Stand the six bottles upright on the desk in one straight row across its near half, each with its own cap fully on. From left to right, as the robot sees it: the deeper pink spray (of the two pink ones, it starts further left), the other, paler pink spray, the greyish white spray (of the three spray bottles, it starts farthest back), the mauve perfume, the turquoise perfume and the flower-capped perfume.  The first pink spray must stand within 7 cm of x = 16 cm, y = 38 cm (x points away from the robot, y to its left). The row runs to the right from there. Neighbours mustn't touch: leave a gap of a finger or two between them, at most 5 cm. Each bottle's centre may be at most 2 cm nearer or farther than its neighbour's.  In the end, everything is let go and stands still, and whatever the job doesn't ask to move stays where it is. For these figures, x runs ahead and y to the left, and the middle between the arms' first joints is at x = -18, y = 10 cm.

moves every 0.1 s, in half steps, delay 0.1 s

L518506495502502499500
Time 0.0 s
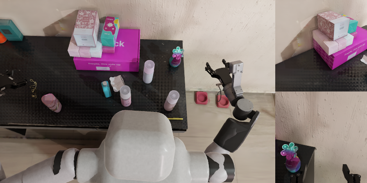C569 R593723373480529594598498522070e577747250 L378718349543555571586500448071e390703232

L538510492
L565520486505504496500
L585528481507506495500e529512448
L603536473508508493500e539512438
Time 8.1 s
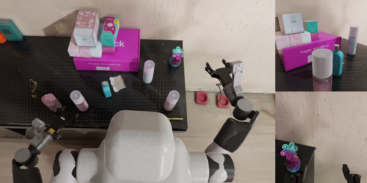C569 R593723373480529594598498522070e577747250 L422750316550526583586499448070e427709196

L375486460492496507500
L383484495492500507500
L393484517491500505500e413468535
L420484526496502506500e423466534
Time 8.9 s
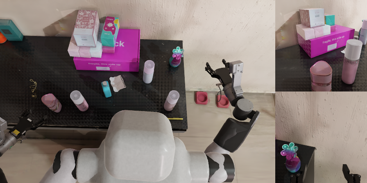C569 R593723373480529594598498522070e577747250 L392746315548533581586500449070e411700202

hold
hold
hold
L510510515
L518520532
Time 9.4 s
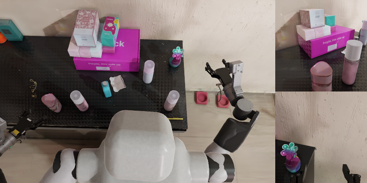C569 R593723373480529594598498522070e577747250 L392746316548534581586500449070e410700202

L535528553
L545534568e474516533
L542526559e475514531
L533520543
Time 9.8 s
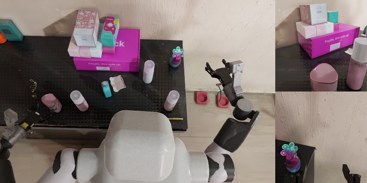C569 R593723373480529594598498522070e577747250 L398754327548534581586500449070e407703207

L520512529
L514506520
L506502511
L504500505
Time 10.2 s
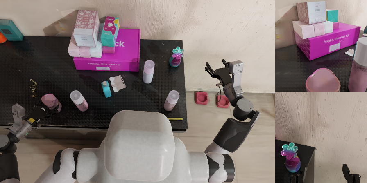C569 R593723373480529594598498522070e577747250 L401756331548534581586500449070e405704209

hold
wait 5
L500498500500500500493
L500498500500500500493
L500498500500500500486
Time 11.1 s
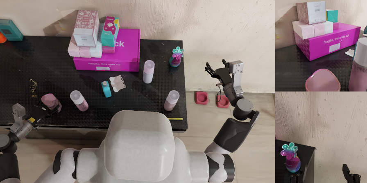C569 R593723373480529594598498522070e577747250 L401756331548534581586500449066e405704210

L500500500500500500486
L500500500500500500486
L500500500500500500486
L500500500500500500493
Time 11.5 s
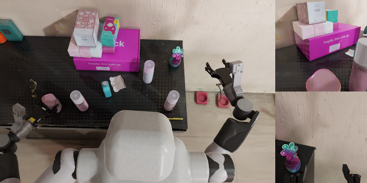C569 R593723373480529594598498522070e577747250 L401756331548534581586500449056e405704210

L500500500500502500493
L507484495500502500493
L512466491
L538458477502506499490
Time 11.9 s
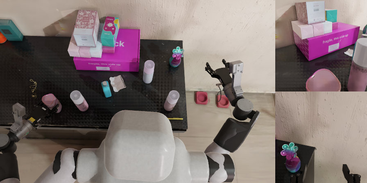C569 R593723373480529594598498522070e577747250 L402753330549535580586499448056e406703208

L560460462502512499490
L584474445500516500490
L595484436500516500490
L608492440501518497490
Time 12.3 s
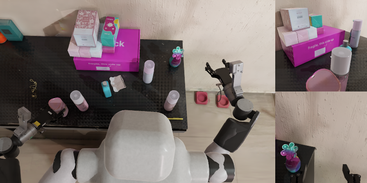C569 R593723373480529594598498522070e577747250 L415748322555535576581500441056e410699202

L610494447502520499490e554498462
L619494463499522498490e544510475
L620490484501520497490
L625488504504522499490
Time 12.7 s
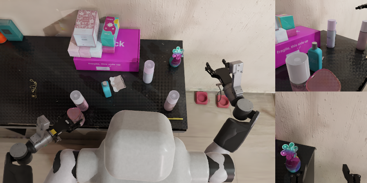C569 R593723373480529594598498522070e577747250 L441748312567536565570499429056e418698196

L625490514503524497490
L625490525503526497490e471542537
L624490532503524497490e464552550
L623486541503520497490
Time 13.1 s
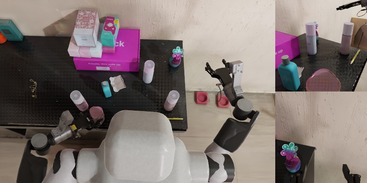C569 R593723373480529594598498522070e577747250 L465748317576535554558499419056e414705203

L623488543504520499490
L620490546504520499490
L618492551503518497490
L602504549505514496490
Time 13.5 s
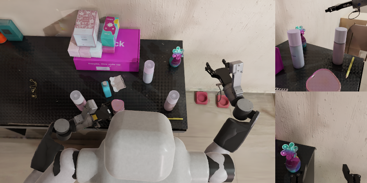C569 R593723373480529594598498522070e577747250 L489749326582536545548498413056e407717218

L587514542506510498490
L557522527501506497490
L534520517
L514520510
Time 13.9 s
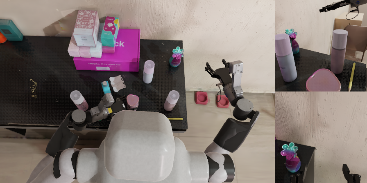C569 R593723373480529594598498522070e577747250 L500754332584535541544499410056e408727230

L508512503
L503504503
hold
hold
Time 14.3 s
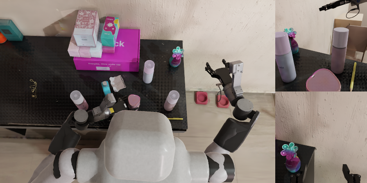C569 R593723373480529594598498522070e577747250 L501755332585534541544499410056e409728231

hold
hold
L500502500500502500516
L500500500500502500516
L500500500500500500512
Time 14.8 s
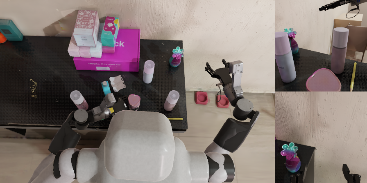C569 R593723373480529594598498522070e577747250 L501756332585534541544499410063e410728232

hold
hold
hold
L486490492
L473482485
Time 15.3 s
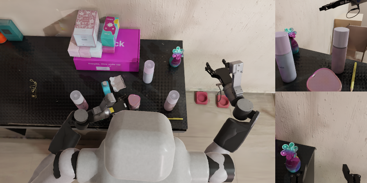C569 R593723373480529594598498522070e577747250 L501755332585534541544499410070e409728231

L458464484501500502500
L451448482500500504500
L474426510498500507500
L503414535497500510500
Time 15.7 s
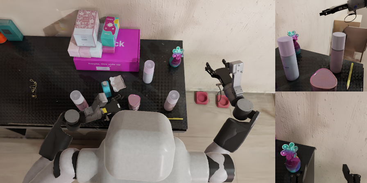C569 R593723373480529594598498522070e577747250 L494747329584535540544498410070e405723229

L524430574503494507500
L533458603505486507500
L539490609500482504500
L539504609500480504500
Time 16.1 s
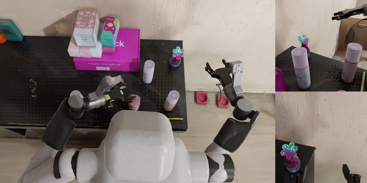C569 R593723373480529594598498522070e577747250 L498738345579541546551499414070e407730245

L536526589498482505500
L533538569498484505500
L524542540497488503500
L519538521496490501500
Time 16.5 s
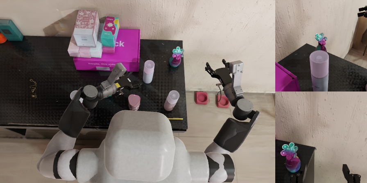C569 R593723373480529594598498522070e577747250 L504745362570546555562500422070e417738258

L508522510
L505508502
hold
hold
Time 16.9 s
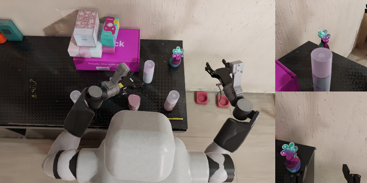C569 R593723373480529594598498522070e577747250 L505748363568547557564499423070e420740259

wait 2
L513510512
L528518523
L548530537
L559536548
L552532540
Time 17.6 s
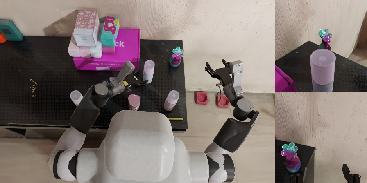C569 R593723373480529594598498522070e577747250 L513754370568547557565499424070e426742265

L539522530
L525514520
L516508513
L507504508
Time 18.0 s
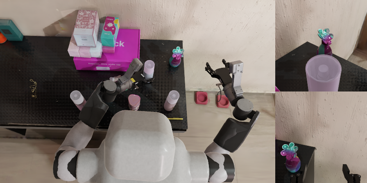C569 R593723373480529594598498522070e577747250 L519758374568547557564499423070e431743269

L503500503
hold
hold
L500498500500500500493
L500498500500500500493
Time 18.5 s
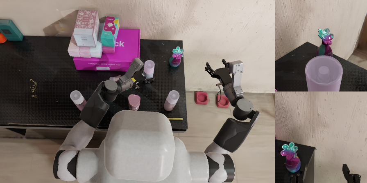C569 R593723373480529594598498522070e577747250 L519758375568547557564499423069e432743270

L500498500500500500486
L500498500500500500486
L500500500500500500486
L500500500500502500486
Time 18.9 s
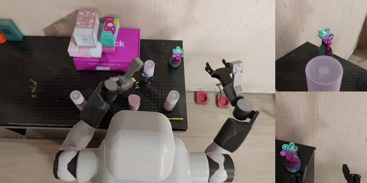C569 R593723373480529594598498522070e577747250 L519758375568547557564499423050e432743270

L500500500500502500486
L499500503500500500486
L498500501500500500493
L500500500500500500493
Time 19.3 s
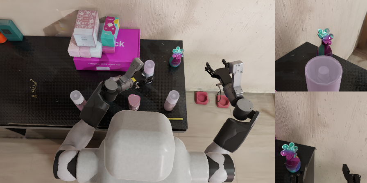C569 R593723373480529594598498522070e577747250 L520758375568547556564499423048e432743270

L494480496500500500493
L488462492
L468440478502504499490
L449434462502508499490
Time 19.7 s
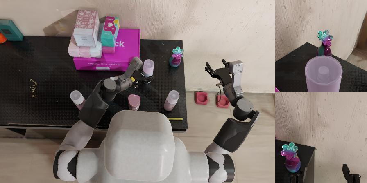C569 R593723373480529594598498522070e577747250 L517752372569547555563498422048e428742269

L422436448503508501490
L410442438503510501490
L405450429503510501490
L403458426501510502490
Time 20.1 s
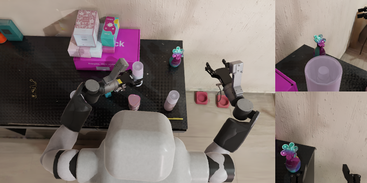C569 R593723373480529594598498522070e577747250 L501739360573546550557499418048e414735260

L409474413501510502490
L411486408501510502490
L433524397499508503490
L447554396499506503490
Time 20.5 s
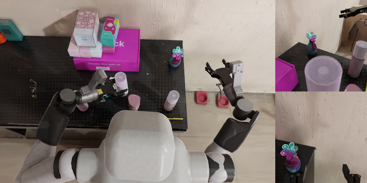C569 R593723373480529594598498522070e577747250 L484736342577545545550501414048e403725241

L478588425494502502490
L494604468494494502490
L504582488495496498490
L503558492
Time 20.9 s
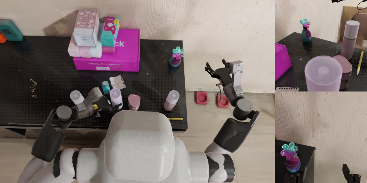C569 R593723373480529594598498522070e577747250 L482753332576547544550500414048e403720226

L500534500
L500522500
L501508502
hold
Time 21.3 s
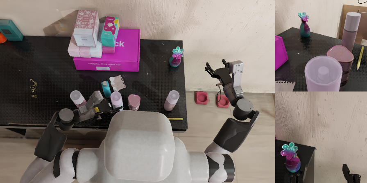C569 R593723373480529594598498522070e577747250 L482758332577547544550499413048e404720226

hold
hold
hold
L500500500500500500523
L499500498500500500523
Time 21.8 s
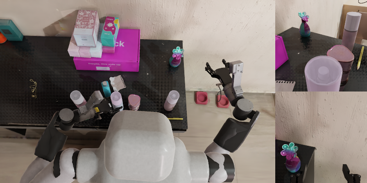C569 R593723373480529594598498522070e577747250 L482758332577547544550499414053e404720226

L499500498500500500517
hold
hold
hold
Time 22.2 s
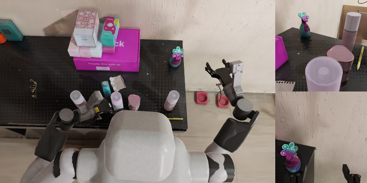C569 R593723373480529594598498522070e577747250 L482758332577547544550499414070e404719224

hold
L488492490
L473484480
L468488455502498499500
L467494431501498497500
L503522413500496494500
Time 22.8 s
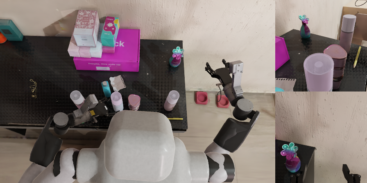C569 R593723373480529594598498522070e577747250 L476754324577544545551500414070e407714216

L538544409502494493500
L580540423500496489500
L604528441502498489500
L619508465502500489500
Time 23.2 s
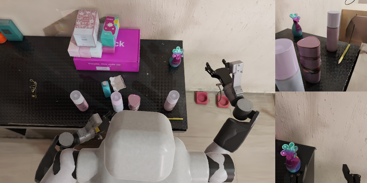C569 R593723373480529594598498522070e577747250 L489762310577539550553502415070e415710205

L624498478500500489500
L625482502505502490500
L623474515505502490500
L611464539506502489500
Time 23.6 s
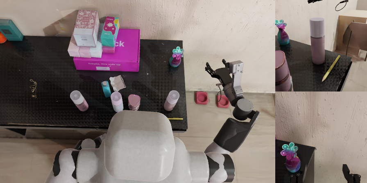C569 R593723373480529594598498522070e577747250 L513761309579535550553500415070e424720206

L602456555506502487500
L579454566506500489500
L560452567507500491500
L538464554506502493500
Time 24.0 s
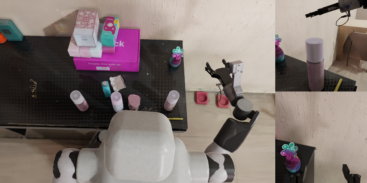C569 R593723373480529594598498522070e577747250 L529752321582527551553499415070e435733214

L525472542504502494500
L512488521
L507496506
L504502499
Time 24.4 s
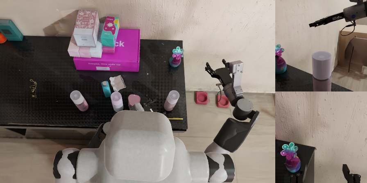C569 R593723373480529594598498522070e577747250 L532748326583524551553499415070e439738220

L502504499
hold
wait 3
L517510511
L533518519
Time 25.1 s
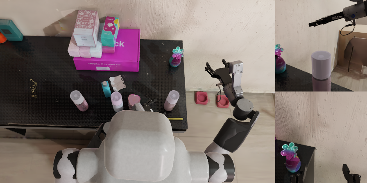C569 R593723373480529594598498522070e577747250 L533749326583524551552499415070e440738221

L551528532
L562536540
L557530536
L542522527e508518548
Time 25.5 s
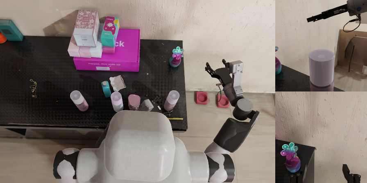C569 R593723373480529594598498522070e577747250 L544756333583524551552499415070e447743229

L526514518e492512540
L517512511
L507506506
hold
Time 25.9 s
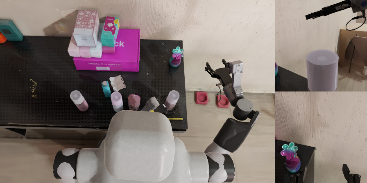C569 R593723373480529594598498522070e577747250 L548759336583524550552499415070e448745234

hold
hold
L500500500502500499493
L500500500500500500493
L500502500500500500486
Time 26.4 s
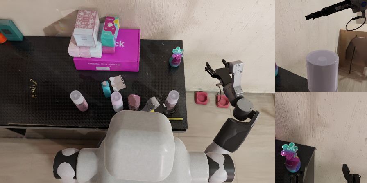C569 R593723373480529594598498522070e577747250 L548759336583524551552499415065e448745235

L500498500500500500486
L500500500500500500486
L500500500500500500486
L500498500500500500486
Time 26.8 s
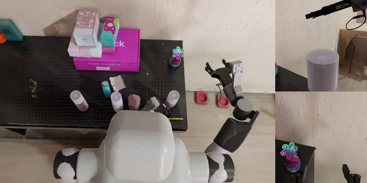C569 R593723373480529594598498522070e577747250 L548759336583524551552499415049e448745235

L500498500500500500486
L500498500500500500493
L500498500500500500493
L495482493500502500493
